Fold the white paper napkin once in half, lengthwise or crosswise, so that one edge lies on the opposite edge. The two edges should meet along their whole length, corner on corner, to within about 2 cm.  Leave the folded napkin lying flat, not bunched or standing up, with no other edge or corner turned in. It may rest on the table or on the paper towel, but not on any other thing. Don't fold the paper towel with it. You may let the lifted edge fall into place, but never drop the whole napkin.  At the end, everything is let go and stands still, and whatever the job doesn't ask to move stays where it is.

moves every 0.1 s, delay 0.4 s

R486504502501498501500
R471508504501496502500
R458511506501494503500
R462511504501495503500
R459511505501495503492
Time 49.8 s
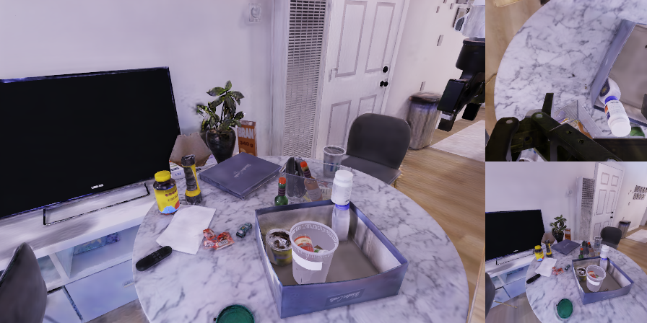C526 R614547378504599509412508452088e680472273

R456510506501495503492
R451510507501494504494
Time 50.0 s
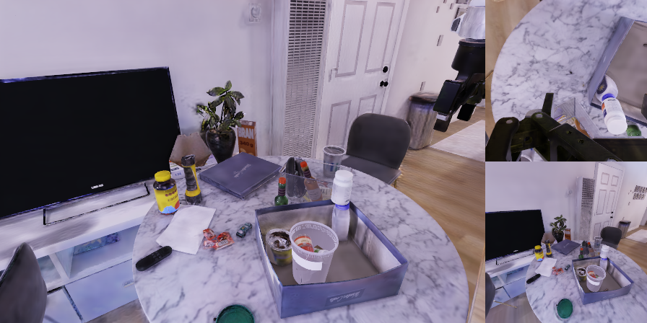C526 R611547379503599510414507450088e680471275

R459507506500496503500
R458508507500496503500
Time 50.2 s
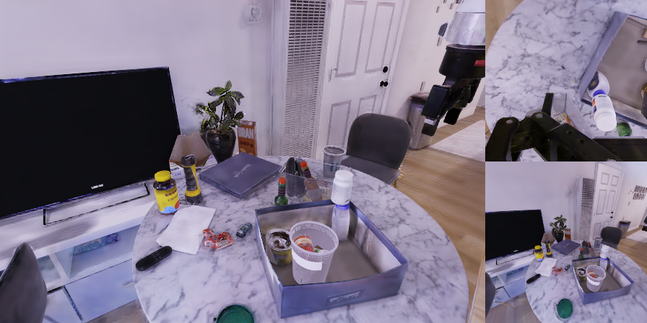C526 R605550379501599511415507447087e679469278

R455508508501496503500
R450509508501495504500
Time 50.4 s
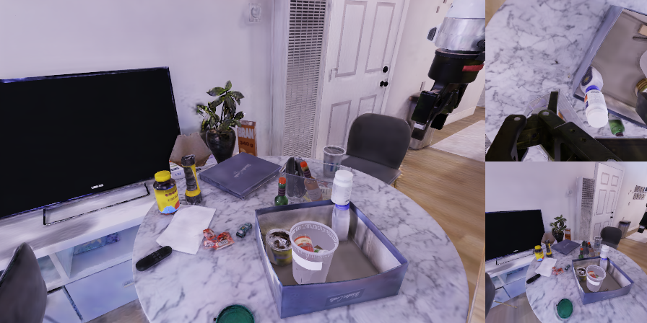C526 R600551380499599512417506444080e677467281

R458507506500496503500
R457508506500496503492
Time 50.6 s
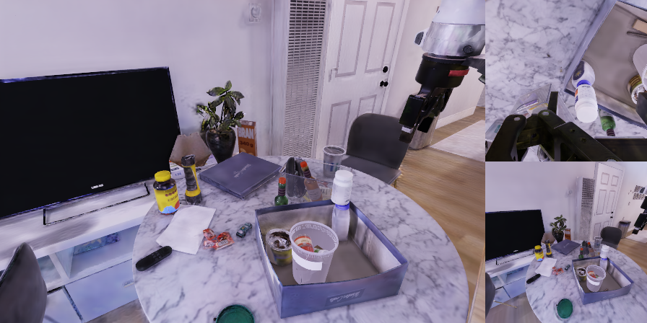C526 R594553380498599513419505442080e675465284

R454508508500495503492
R449509508501494504494
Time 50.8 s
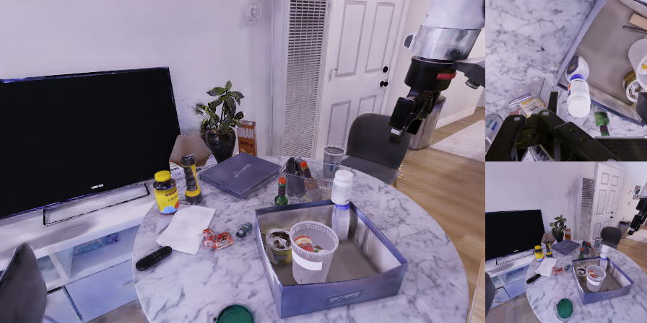C526 R589554381496599513421505439080e673463288

R457508507500496503500
R456509507500495503500
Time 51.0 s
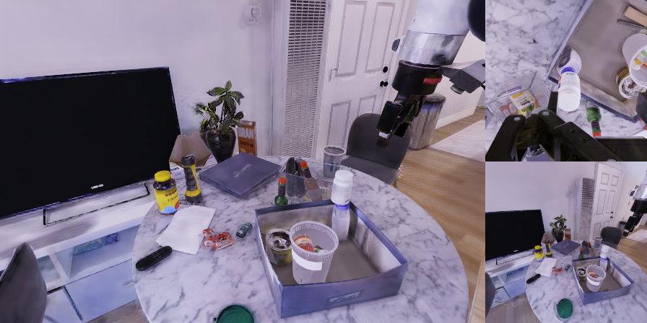C526 R583556382494599514423504437079e670461292

R454509507500495504500
R449509508501494504500
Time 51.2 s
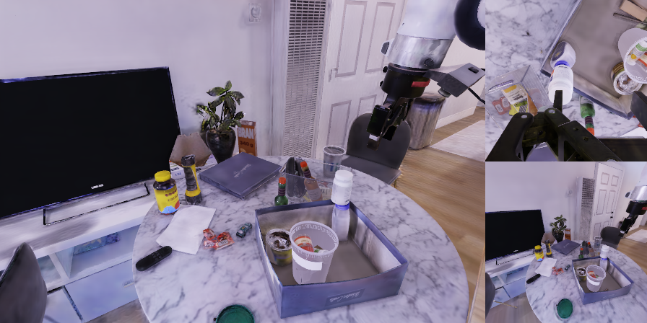C526 R577557383492599514424504435072e667459295

R458508506500495504500
R456509507500494504492
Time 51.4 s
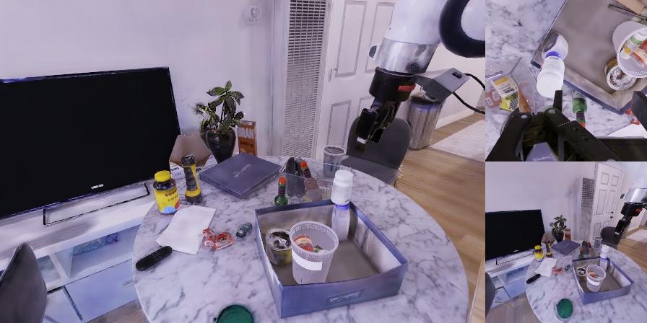C526 R571559383491598515426503432072e663458299

R454509508501494504492
R449510508501493504494
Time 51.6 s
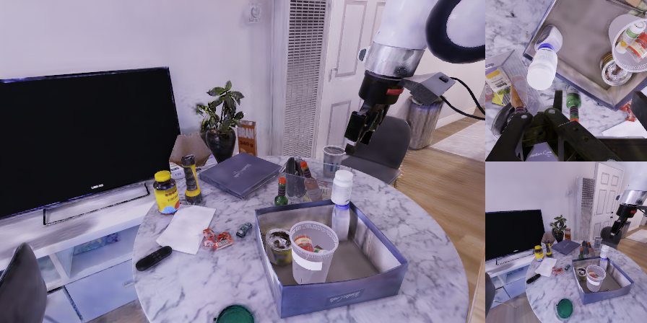C526 R565560384489598515428503431072e660457302

R458508506501494503500
R457510507501493503500
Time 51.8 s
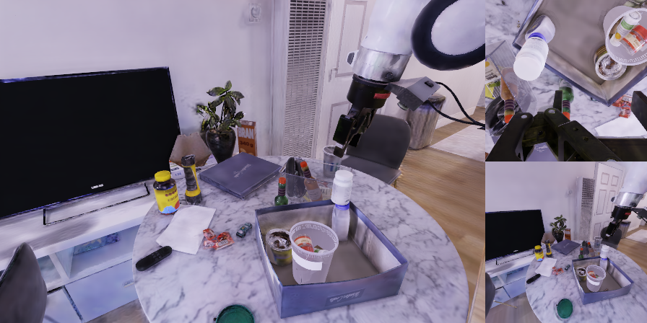C526 R560562385487598515430502429071e656456306

R455511509501493503500
R451512510501492504500
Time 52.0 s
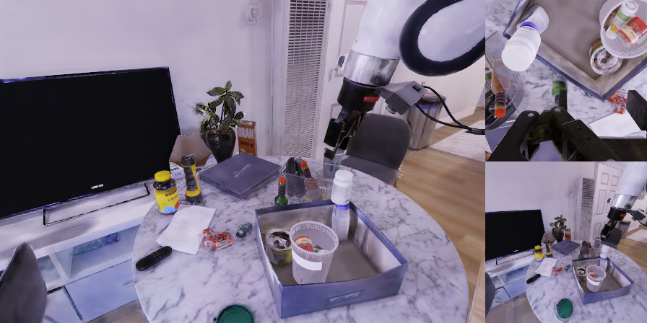C526 R554563386485598516432501427063e652456309

R459510509501493503500
R458512509501493503492
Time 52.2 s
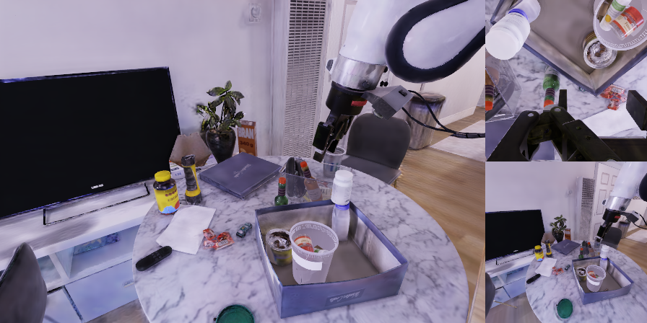C526 R548565386483597516434501425063e648456313

R456514509502492503492
R451515510502491504494
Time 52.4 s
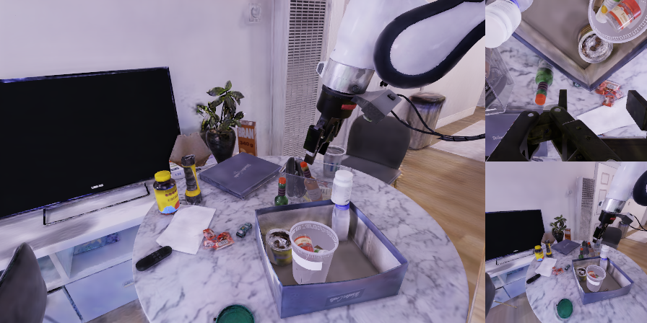C526 R542567387481597516436500423063e644456316

R459513509502493503500
R459515510502493503500
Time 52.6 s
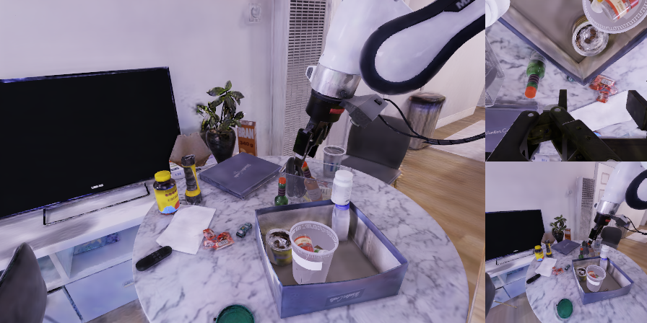C526 R537569387479597515438499421063e640457319

R457516510503493503500
R453518510503492503500
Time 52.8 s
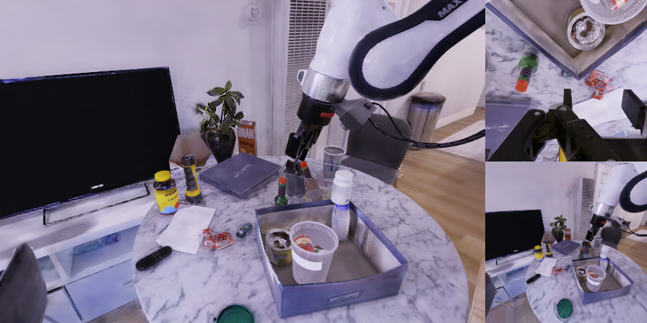C526 R531571388477596515441499419055e636458322

R460515508502493502500
R459517509502493502492
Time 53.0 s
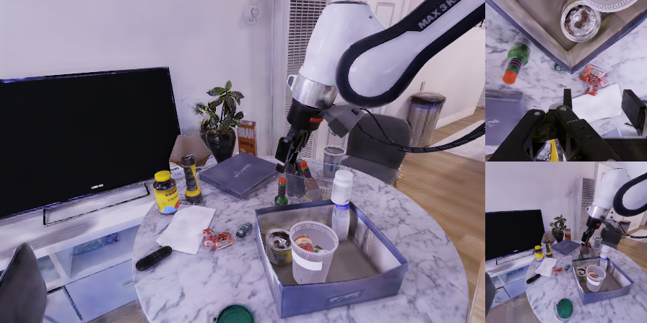C526 R525573389475596515443498418055e632459326

R457518510503493503492
R453520511503493504494
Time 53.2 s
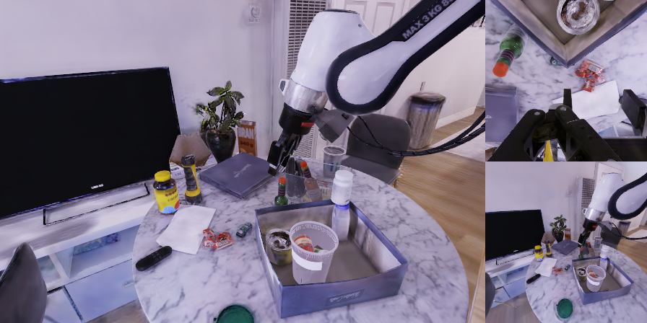C526 R520576390474595515446498416055e628461329

R461517509502494503500
R460519509502494503500
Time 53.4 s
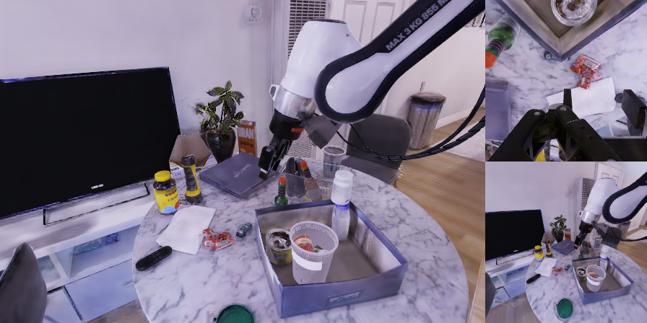C526 R515579390472595514448498414054e624463332

R458520510503493503500
R454522510503492504500
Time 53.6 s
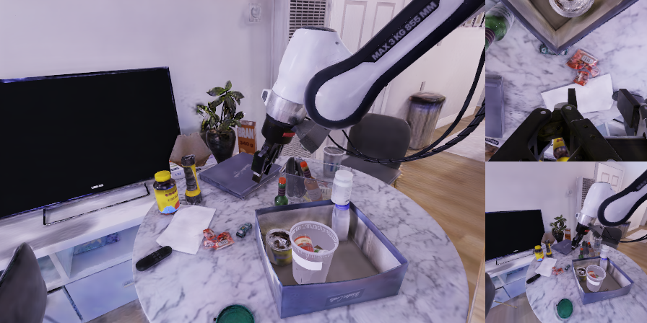C526 R510581391471595515451498413047e620465334

R462519509503493503500
R461521509502493503493
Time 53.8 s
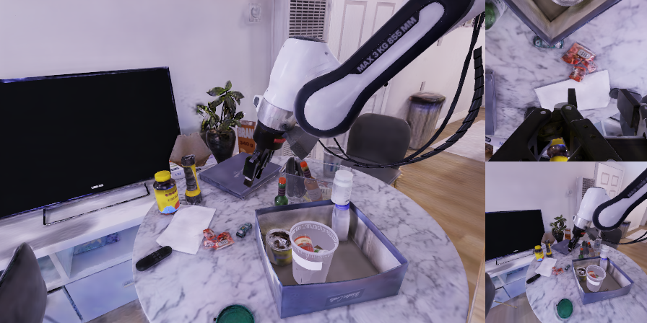C526 R504584391469594514453498412047e616468337

R458522510503493503493
R454523510503493504495
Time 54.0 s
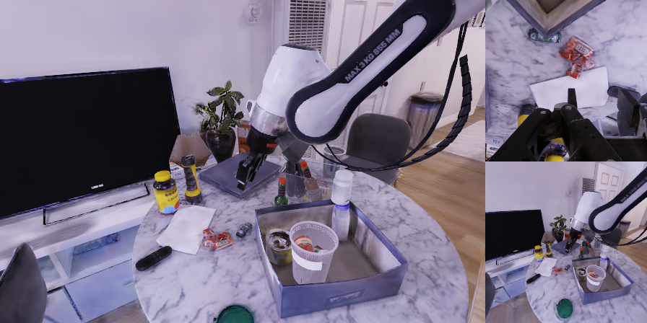C526 R500587392468594514455498411047e612471340

R461519509503494503500
R460521509503494503500
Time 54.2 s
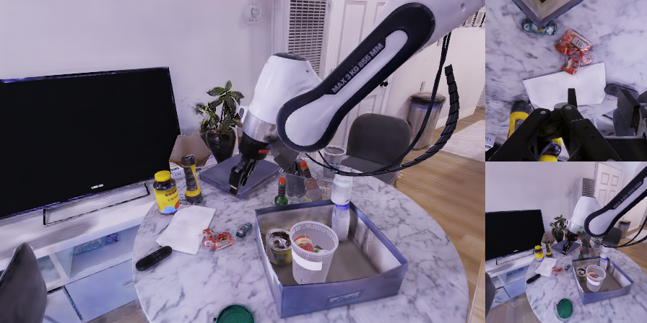C526 R495591393466593514458498409046e608474342

R458521510503493504500
R455522511503493504500
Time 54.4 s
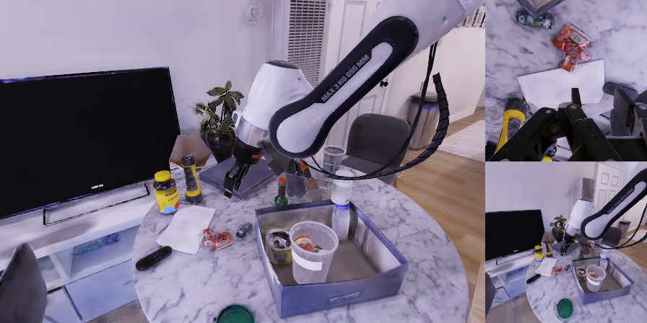C526 R490594393465593513460498408040e605478344

R461519510503494504500
R463518510503494503492
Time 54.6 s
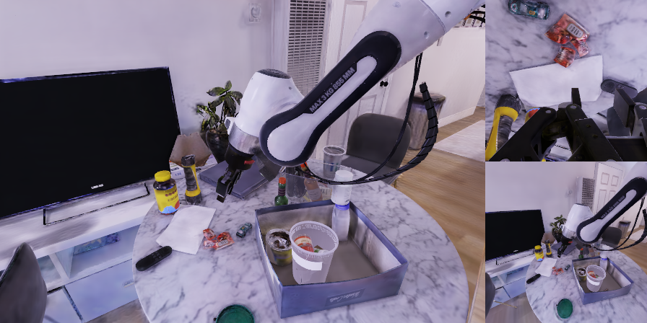C526 R485598394464592513462498407040e601482346

R467515509502494503492
R470512508502495503495
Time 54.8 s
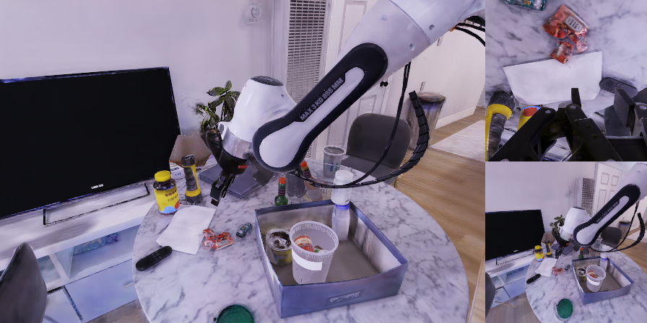C526 R480601394462592512465498406040e598486348

R474510507502496503500
R478508507502496502500
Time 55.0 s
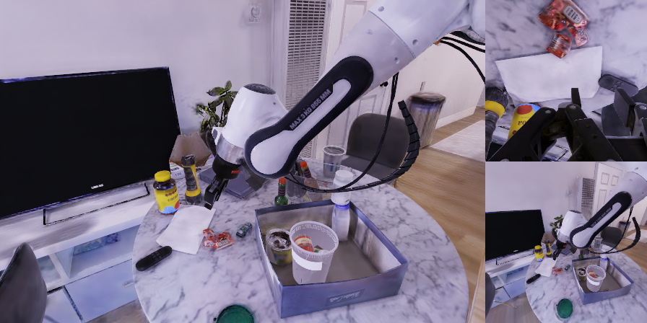C526 R475604395461591512467499406039e595491349

R480506506502496502500
R483504505502496502500
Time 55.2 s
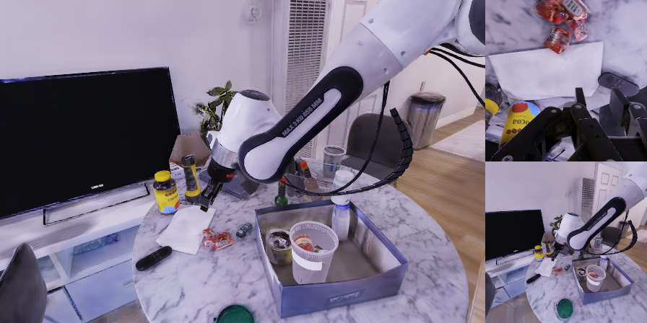C526 R472607396460591512469499405032e593495351

R484503504502497501500
R486503504502497501500
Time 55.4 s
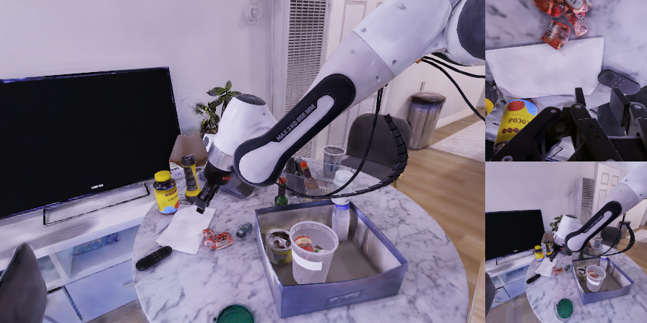C526 R469609396459590511470498404033e591498351

R486503504502497501500
R489503503501497500500
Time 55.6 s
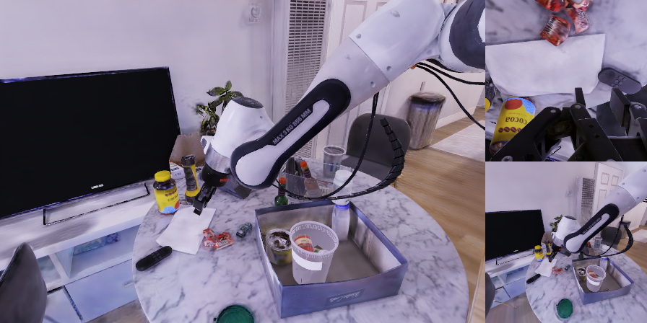C526 R467610397458590511472499404033e590500352

R492501503
R494500503
